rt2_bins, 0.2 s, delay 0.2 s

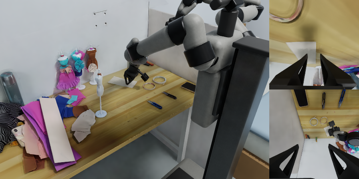R 369 -180 351, 30 -1 -95, 4 100 0, 89. L 541 23 38, 27 15 -95, -43 90 1, 38. Camera -409 805 772, 63 -55 -54, -66 -75 0

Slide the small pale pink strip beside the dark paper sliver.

0 128 128 128 128 128 128 2 128 128 128 128 128 128 146
